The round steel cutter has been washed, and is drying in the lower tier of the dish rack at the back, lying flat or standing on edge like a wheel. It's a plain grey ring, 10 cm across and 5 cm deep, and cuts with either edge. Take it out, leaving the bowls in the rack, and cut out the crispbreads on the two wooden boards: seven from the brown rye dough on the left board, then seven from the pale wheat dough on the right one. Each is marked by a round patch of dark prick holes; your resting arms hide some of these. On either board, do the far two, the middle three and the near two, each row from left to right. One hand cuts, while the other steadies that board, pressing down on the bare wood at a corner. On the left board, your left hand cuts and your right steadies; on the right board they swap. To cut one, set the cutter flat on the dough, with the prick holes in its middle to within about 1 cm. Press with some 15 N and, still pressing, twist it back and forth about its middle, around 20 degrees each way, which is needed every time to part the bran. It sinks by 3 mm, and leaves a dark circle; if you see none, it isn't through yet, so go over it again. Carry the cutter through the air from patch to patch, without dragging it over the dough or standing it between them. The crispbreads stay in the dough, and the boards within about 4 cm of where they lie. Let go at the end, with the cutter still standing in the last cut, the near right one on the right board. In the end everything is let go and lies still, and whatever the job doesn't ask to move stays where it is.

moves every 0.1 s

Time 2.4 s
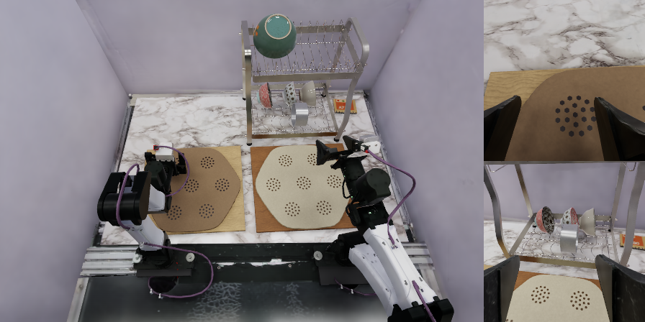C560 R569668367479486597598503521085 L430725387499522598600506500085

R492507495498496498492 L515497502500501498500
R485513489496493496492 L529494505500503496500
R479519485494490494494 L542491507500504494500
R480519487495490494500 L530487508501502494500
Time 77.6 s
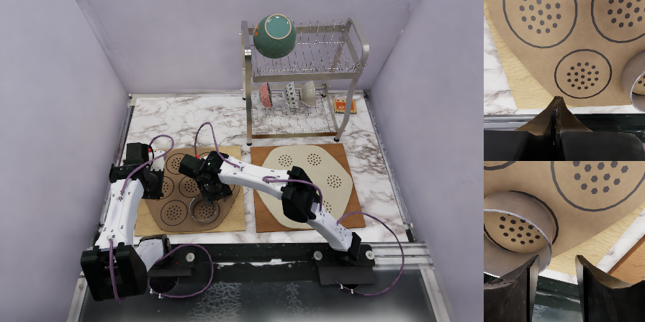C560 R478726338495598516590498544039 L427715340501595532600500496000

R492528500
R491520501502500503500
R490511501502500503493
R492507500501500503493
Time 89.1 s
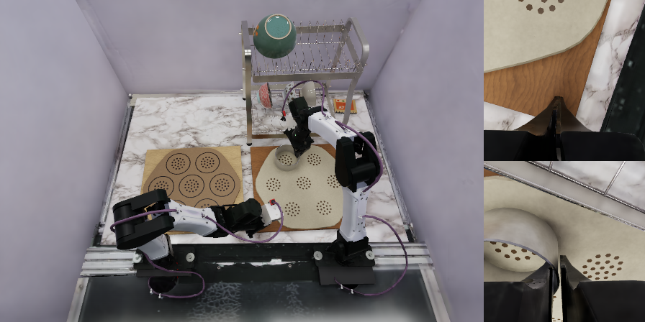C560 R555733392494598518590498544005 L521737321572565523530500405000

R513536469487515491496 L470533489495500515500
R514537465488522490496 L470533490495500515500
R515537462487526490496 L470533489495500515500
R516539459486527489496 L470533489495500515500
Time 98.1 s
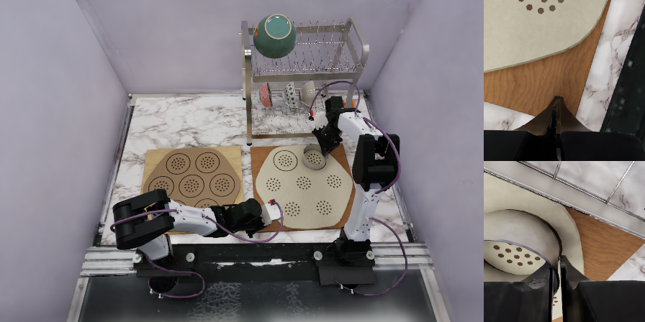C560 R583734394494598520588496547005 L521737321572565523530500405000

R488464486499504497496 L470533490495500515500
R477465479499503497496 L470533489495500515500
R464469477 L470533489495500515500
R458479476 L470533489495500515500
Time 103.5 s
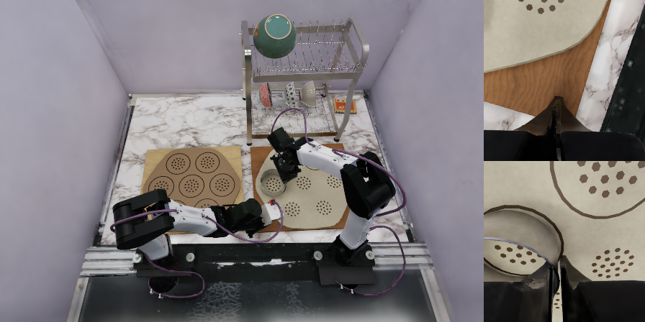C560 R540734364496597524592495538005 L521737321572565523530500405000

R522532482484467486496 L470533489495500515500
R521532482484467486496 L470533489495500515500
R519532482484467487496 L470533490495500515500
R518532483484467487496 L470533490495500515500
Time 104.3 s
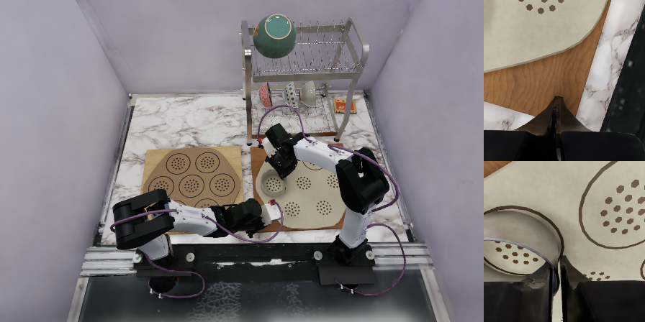C560 R538734367489598519574496567005 L521737321572565523530500405000

R529532468487526488496 L470533490495500515500
R530531466488529487496 L470533490495500515500
R517513482494523492496 L470533489495500515500
R504495499501516497496 L470533489495500515500
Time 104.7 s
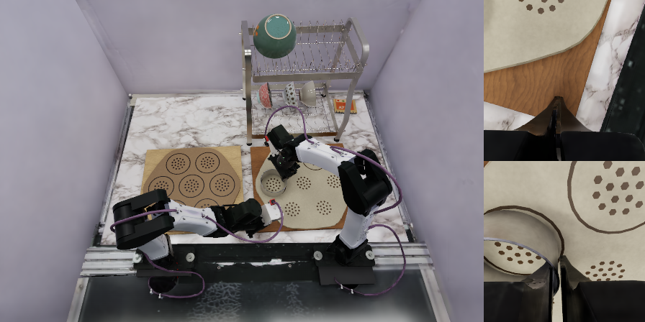C560 R539734365492598520586496550005 L521737321572565523530500405000

R513479501501509497496 L470533489495500515500
R524463502500506496496 L470533490495500515500
R538465504500504496496 L470533489495500515500
R546469508502503498496 L470533490495500515500
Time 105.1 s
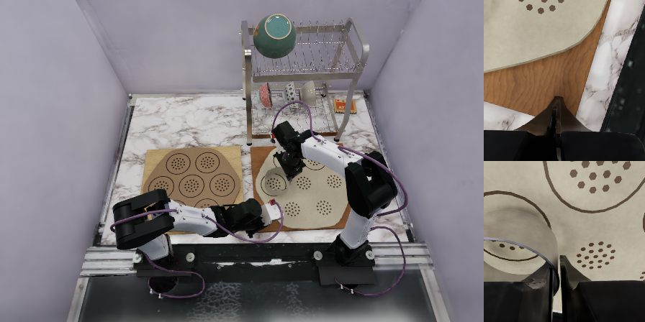C560 R545728365495598520590496544005 L521737321572565523530500405000

R550482508 L470533489495500515500
R537493502500498498496 L470533489495500515500
R536500498498496497496 L470533489495500515500
R537501499498495498496 L470533490495500515500
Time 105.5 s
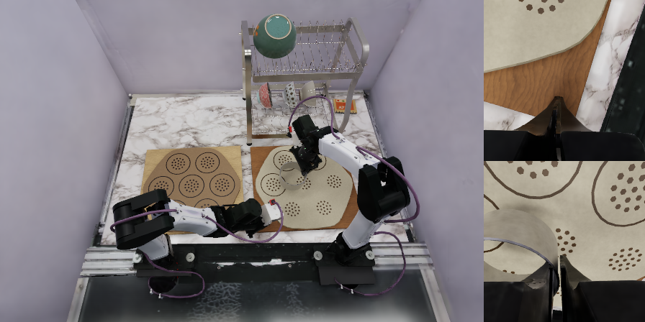C560 R558726367497598521591494541005 L521737321572565523530500405000

R542499500499496499496 L470533489495500515500
R537508502500497499496 L470533489495500515500
R526518502501496500496 L470533489495500515500
R510522502501495500496 L470533489495500515500
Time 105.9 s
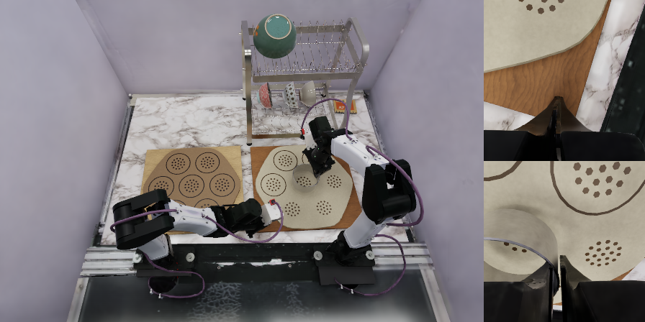C560 R570729366499598519591493541005 L521737321572565523530500405000

R501520504501495501496 L470533490495500515500
R497514509503497501496 L470533490495500515500
R497514509502498501496 L470533489495500515500
R498518506 L470533489495500515500
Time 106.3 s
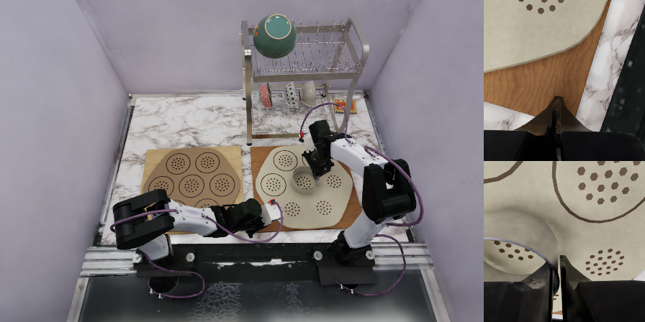C560 R570732367498598521590493543005 L521737321572565523530500405000

R499521504 L470533490495500515500
R500519498497498499496 L470533490495500515500
R502519494496499498496 L470533489495500515500
R503519491494499498496 L470533489495500515500
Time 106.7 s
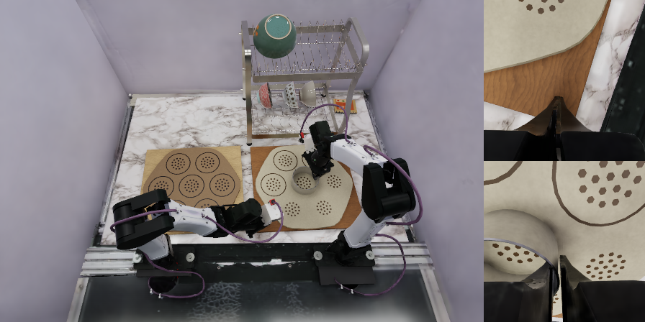C560 R570733367497598521590494543005 L521737321572565523530500405000

R504520488493499497496 L470533490495500515500
R504521485492499497496 L470533490495500515500
R505522483491499496496 L470533490495500515500
R506523480490499496496 L470533489495500515500
R507523478489499495496 L470533489495500515500
R506523478489499495496 L470533489495500515500
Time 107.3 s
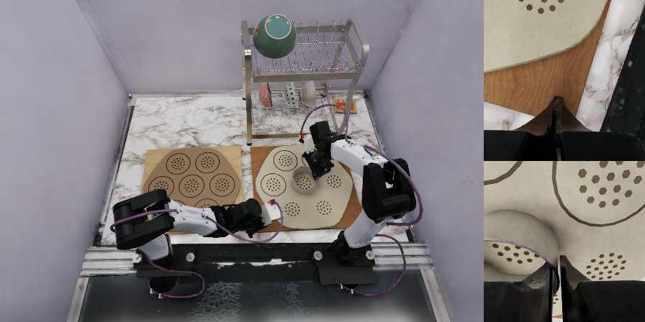C560 R570733367496598521590494543005 L521737321572565523530500405000

R507523479489499495496 L470533489495500515500
R507523479489499495496 L470533490495500515500
R507523479489499495496 L470533490495500515500
R507523479489499495496 L470533489495500515500
R507523479489499495496 L470533490495500515500
R507523479489499495496 L470533489495500515500
R507523479489499495496 L470533489495500515500
R507522477490506497496 L470533489495500515500
R508521475491514498496 L470533489495500515500
R510521471491521497496 L470533490495500515500
R510521469490526496496 L470533489495500515500
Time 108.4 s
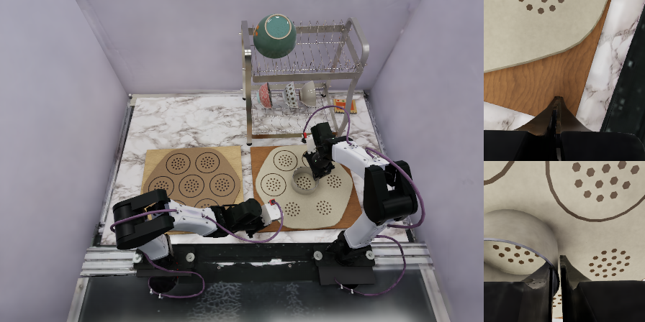C560 R571733366497597523594495534005 L521737321572565523530500405000

R511523465489528495496 L470533489495500515500
R512525461487529494496 L470533489495500515500
R512526460486515492496 L470533490495500515500
R512525460484499490496 L470533490495500515500
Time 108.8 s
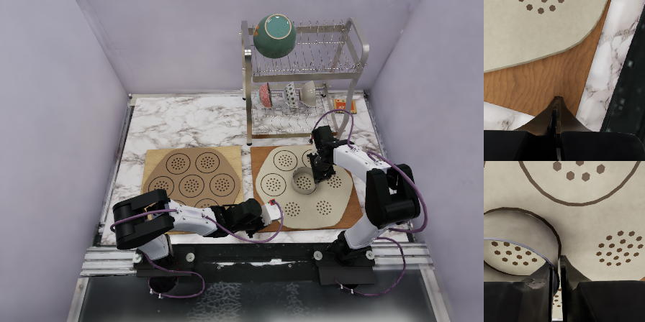C560 R571734363502597524599495513005 L521737321572565523530500405000

R511526465483486490496 L470533489495500515500
R510526469483478491496 L470533489495500515500
R509527472482472492496 L470533490495500515500
R508527474482469493496 L470533489495500515500
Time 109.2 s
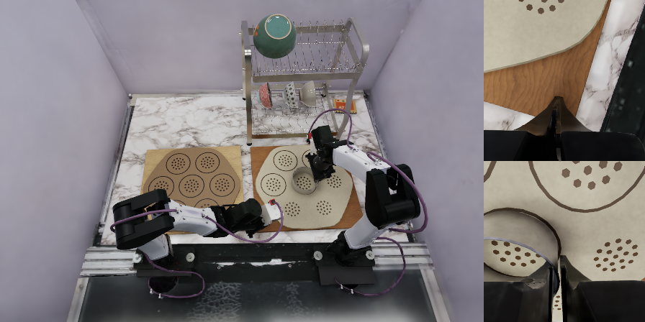C560 R571734365500597525597494525005 L521737321572565523530500405000

R507527475481466493496 L470533489495500515500
R507527476482466493496 L470533490495500515500
R506527476482466493496 L470533490495500515500
R505527476482466493496 L470533489495500515500
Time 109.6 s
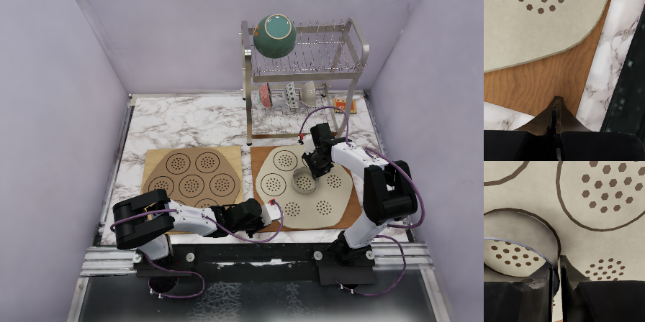C560 R570734368494597524587493549005 L521737321572565523530500405000

R504527477482466493496 L470533489495500515500
R504527477483466493496 L470533490495500515500
R505527475482481494496 L470533489495500515500
R506527474482497496496 L470533490495500515500
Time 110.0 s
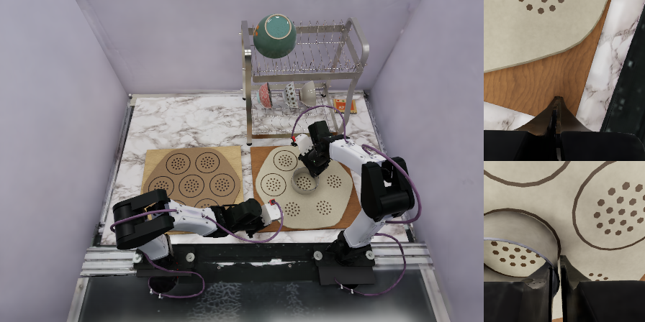C560 R568734370488597522573494568005 L521737321572565523530500405000

R510527470482511495496 L470533489495500515500
R513527466483519494496 L470533489495500515500
R514527463484525494496 L470533489495500515500
R516527461484528493496 L470533490495500515500
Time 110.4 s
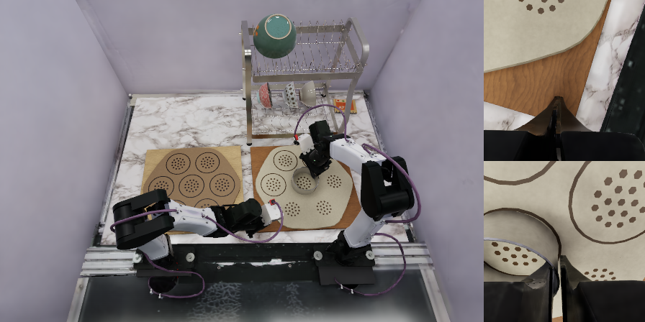C560 R569734369491597521581495558005 L521737321572565523530500405000

R510511478492522496496 L470533489495500515500
R503495496500516498496 L470533489495500515500
R512479498499509498496 L470533489495500515500
R523464500499506498496 L470533489495500515500
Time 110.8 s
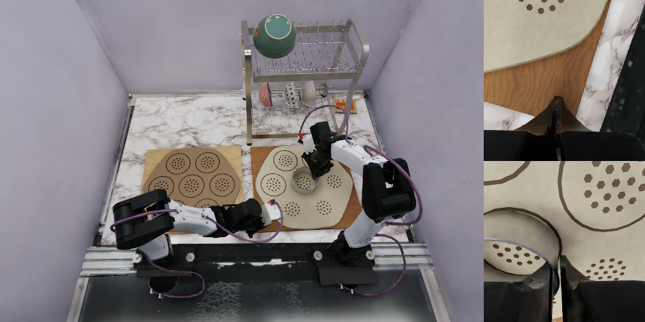C560 R570733367494598520588496546005 L521737321572565523530500405000

R537465502499504497496 L470533489495500515500
R545471507501502498496 L470533490495500515500
R548485504 L470533490495500515500
R535494500498497498496 L470533489495500515500
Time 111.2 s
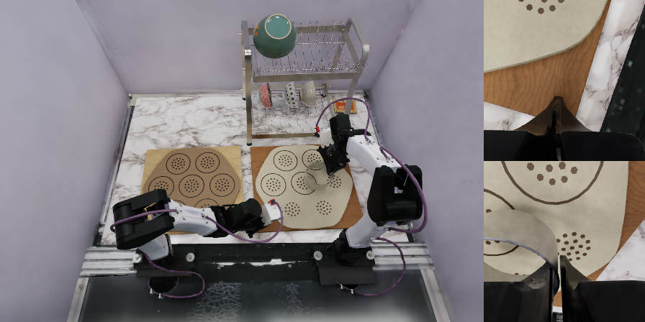C560 R584726368498598521591493540005 L521737321572565523530500405000

R534495502498495499496 L470533489495500515500
R534495505499495500496 L470533489495500515500
R540496507500495500496 L470533490495500515500
R533497507500496500496 L470533489495500515500
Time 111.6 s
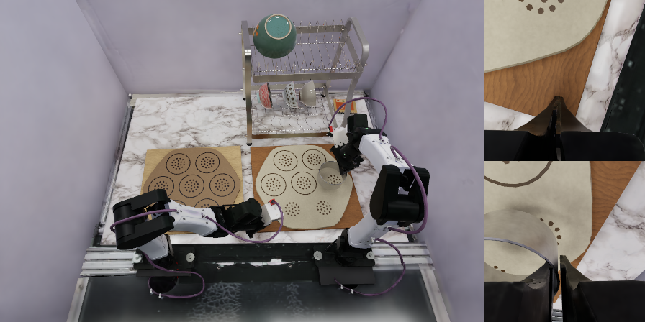C560 R596725368499598522591492540005 L521737321572565523530500405000

R522511506499495500496 L470533489495500515500
R512524505498495501496 L470533489495500515500
R505523506498495502496 L470533489495500515500
R503522505499497502496 L470533490495500515500
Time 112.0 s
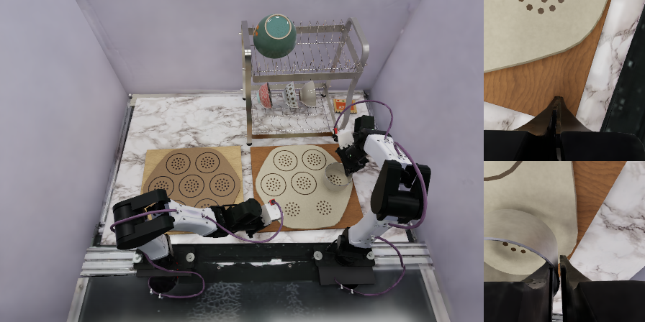C560 R600729368498598520590493542005 L521737321572565523530500405000

R502518505 L470533489495500515500
R500517505 L470533489495500515500
R500518504 L470533489495500515500
R500520503 L470533489495500515500
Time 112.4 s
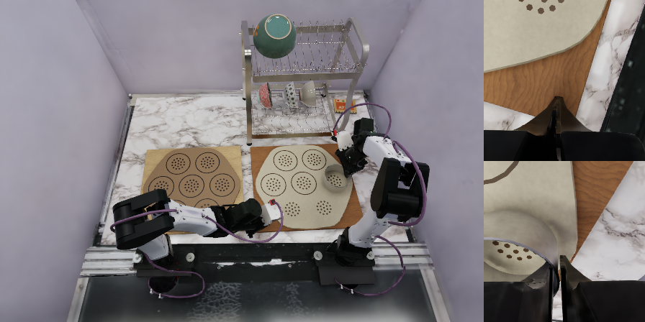C560 R601732369498598520590493543005 L521737321572565523530500405000

R500520503 L470533489495500515500
R499518499498499501496 L470533489495500515500
R499519495496499500496 L470533489495500515500
R499519492495499500496 L470533490495500515500
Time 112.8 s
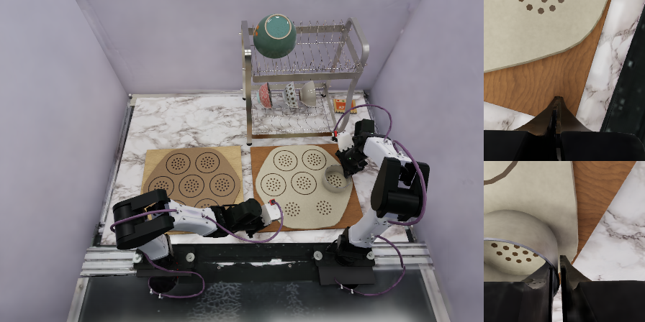C560 R601733368496598521590494543005 L521737321572565523530500405000

R499520489493499499496 L470533490495500515500
R499520487492499500496 L470533489495500515500
R499521484491499500496 L470533489495500515500
R498522481489499500496 L470533489495500515500
R498522481489499500496 L470533490495500515500
R498522481490499500496 L470533489495500515500
R498522481490499500496 L470533489495500515500
R498522481490499500496 L470533489495500515500
R498522482489498500496 L470533489495500515500
R498522482489498500496 L470533489495500515500
R498522482489498500496 L470533490495500515500
R498522482489498500496 L470533490495500515500
R497525474489506501496 L470533489495500515500
R497528467488514503496 L470533489495500515500
R498528463488521502496 L470533489495500515500
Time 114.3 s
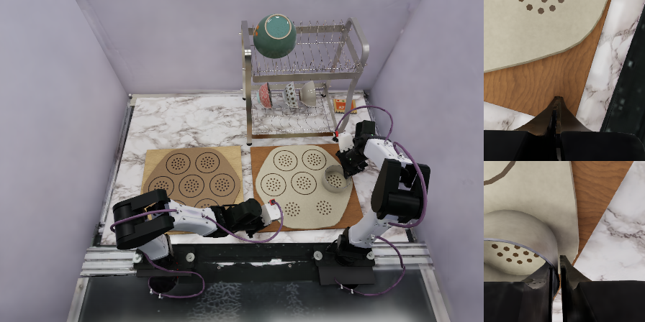C560 R601733368497597523592494538005 L521737321572565523530500405000

R499528460486525501496 L470533489495500515500
R498530456484527501496 L470533489495500515500
R498531454483529500496 L470533490495500515500
R496532453482514499496 L470533490495500515500
